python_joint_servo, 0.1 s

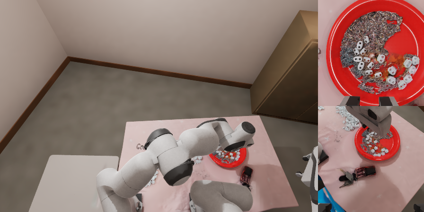R joints -7 -44 -62 -133 -20 102 -56, 113 -625 370, 21 24 -95, 74 -67 0, 78. L joints -64 39 -3 -92 3 131 -29, 283 -405 148, 0 0 -100, 11 -99 0, 19. Camera -107 20 1199, 57 1 -82, -1 -100 -2
right.servo_j([-0.125, -0.772, -1.082, -2.327, -0.357, 1.775, -0.983])
right.gripper.move(0.078)
left.servo_j([-1.109, 0.684, -0.052, -1.599, 0.045, 2.279, -0.498])
left.gripper.move(0.019)

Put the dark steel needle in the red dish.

left.servo_j([-1.109, 0.685, -0.052, -1.597, 0.045, 2.279, -0.498])
left.gripper.move(0.021)
